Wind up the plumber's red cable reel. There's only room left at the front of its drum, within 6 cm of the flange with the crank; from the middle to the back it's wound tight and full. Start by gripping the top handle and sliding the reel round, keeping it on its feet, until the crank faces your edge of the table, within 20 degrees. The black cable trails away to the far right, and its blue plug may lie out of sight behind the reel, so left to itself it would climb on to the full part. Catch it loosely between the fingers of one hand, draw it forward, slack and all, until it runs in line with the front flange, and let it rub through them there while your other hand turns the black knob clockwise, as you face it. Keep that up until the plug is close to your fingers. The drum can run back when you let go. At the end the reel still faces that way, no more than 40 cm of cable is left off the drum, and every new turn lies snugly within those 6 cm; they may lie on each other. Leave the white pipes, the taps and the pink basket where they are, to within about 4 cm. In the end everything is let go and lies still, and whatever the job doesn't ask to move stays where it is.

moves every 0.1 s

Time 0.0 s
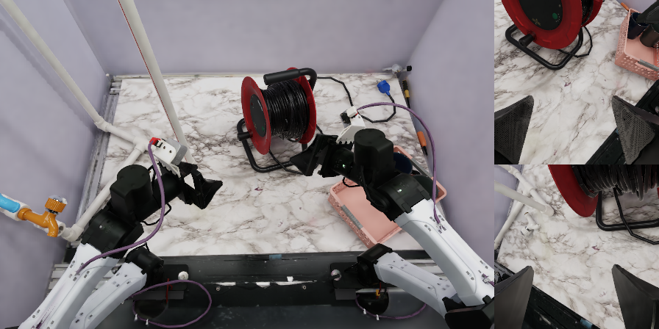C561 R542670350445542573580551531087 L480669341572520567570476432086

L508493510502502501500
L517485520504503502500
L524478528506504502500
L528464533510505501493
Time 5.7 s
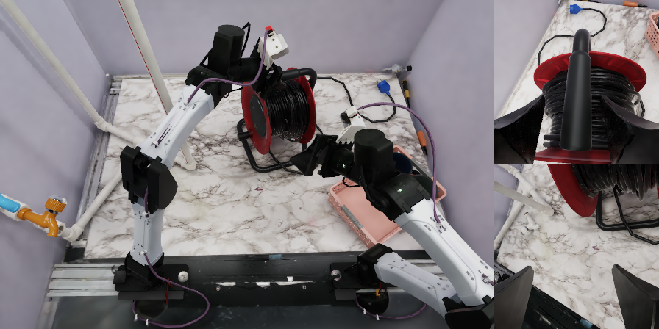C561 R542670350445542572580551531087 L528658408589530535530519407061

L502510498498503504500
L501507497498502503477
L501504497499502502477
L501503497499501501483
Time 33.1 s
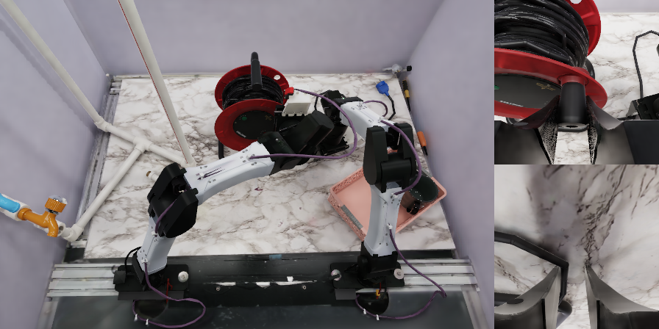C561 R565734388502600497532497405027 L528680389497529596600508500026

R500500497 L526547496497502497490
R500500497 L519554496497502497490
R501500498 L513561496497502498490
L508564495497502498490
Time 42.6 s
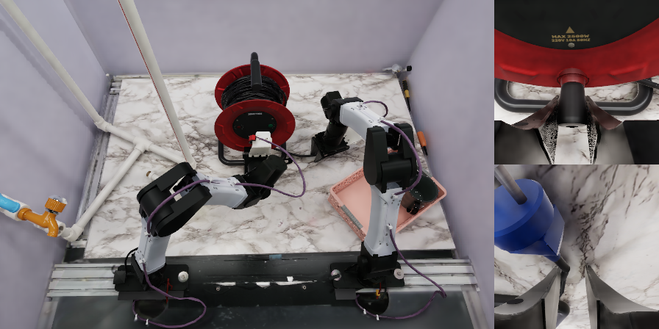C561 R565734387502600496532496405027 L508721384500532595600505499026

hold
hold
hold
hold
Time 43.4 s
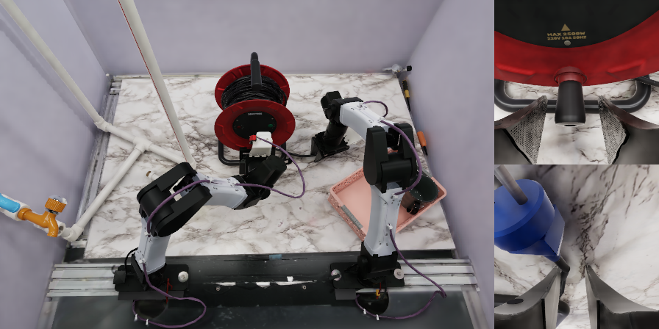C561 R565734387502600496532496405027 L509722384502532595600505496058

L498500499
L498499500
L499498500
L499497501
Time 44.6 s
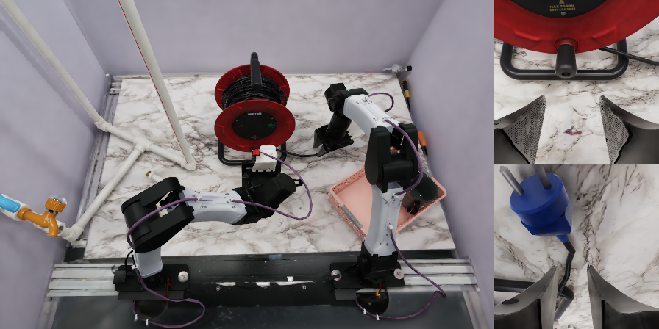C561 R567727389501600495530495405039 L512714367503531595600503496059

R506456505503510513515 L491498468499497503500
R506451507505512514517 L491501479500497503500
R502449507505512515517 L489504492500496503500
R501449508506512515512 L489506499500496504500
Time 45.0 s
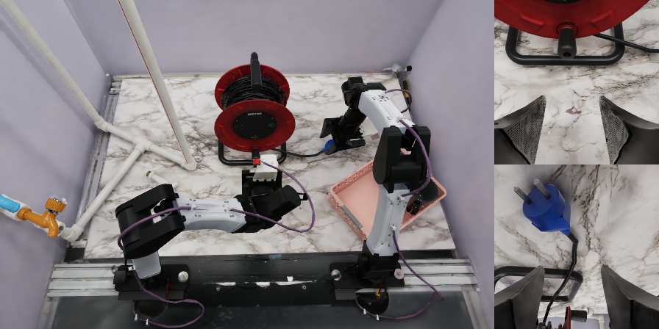C561 R572720391490599496519498402063 L512712360503532595600503496059

R497457506505509512500 L491506500500497503500
R497461504505508511516 L493505500501498503500
R497463503504507510517 L494504501501498503500
R498463504505507510513 L495504501501498503500
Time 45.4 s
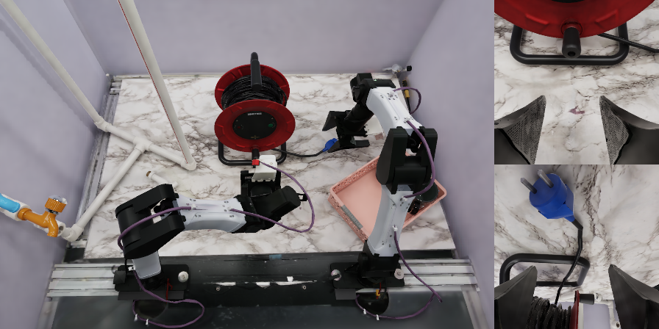C561 R573715392483598497512499401079 L511712360501531595600504497059

R498463505506506509500 L496504500
R498464505506506508500 L497505500
R497464504506505508500 L498505500
R497464505506505508500 L499505500
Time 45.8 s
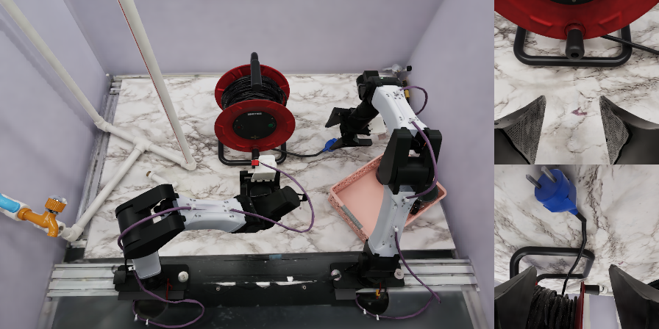C561 R574712392478598499508500400080 L510712360500531595600505498059

R498465504506505508500 L500505500
R497467504505504507500 L500505500
R496470503505503505500 L500504500
R495472502505502505500 L500503500
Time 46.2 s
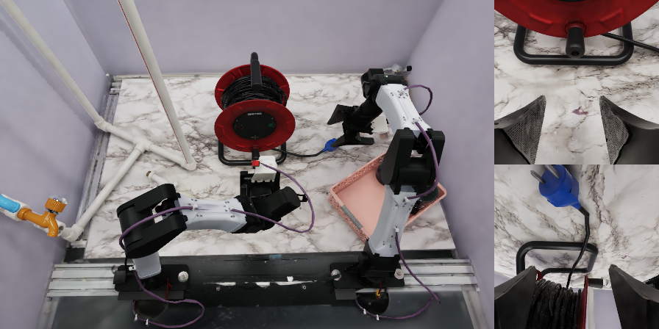C561 R575710393476597500505501400080 L510713360500531595600506498059

R494475501505502504500
R494476501505502504500
R495476501505502504500
R496478501505501503500
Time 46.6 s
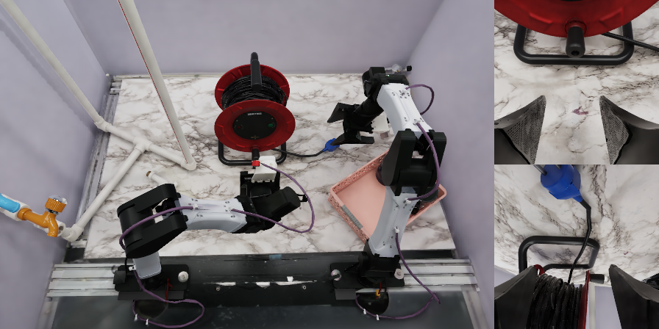C561 R574706393474596502504503400080 L510713360500531595600506498059

R497484501503500502500
R498493501
hold
R500505500
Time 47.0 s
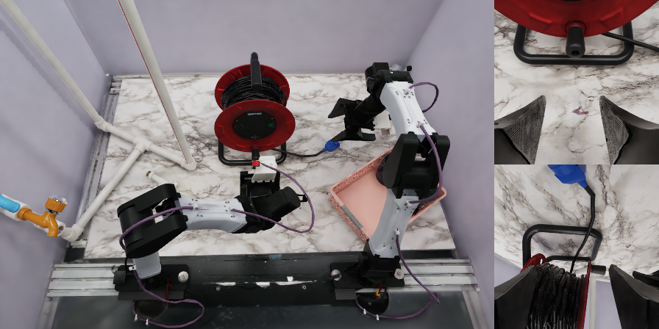C561 R573702393472596505503506400080 L510713360500531595600506498059

R500505500
R501505500
R501505500
R500505500
R501505500
R500505501
R501505501
R501505500
R501504500
R500503500
hold
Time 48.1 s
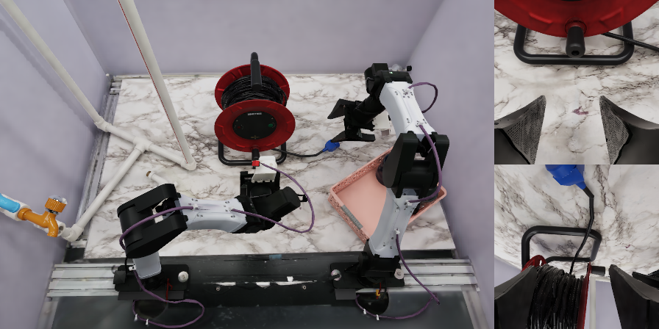C561 R573703393472596504503505400080 L510713360500531595600506498059

hold
hold
hold
hold
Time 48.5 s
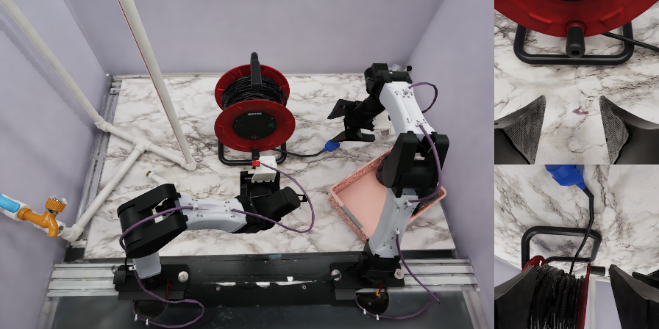C561 R573703393472596504503505400080 L510713360500531595600506498059

hold
hold
hold
hold
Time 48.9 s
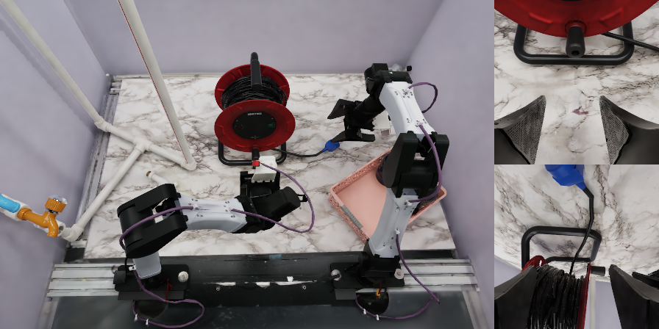C561 R573703393472596504503505400080 L510713360500531595600506498059

hold
hold
hold
hold
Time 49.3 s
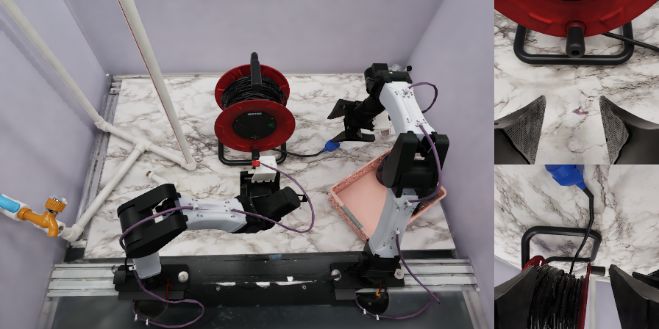C561 R573703393472596504503505400080 L510713360500531595600506498059

done
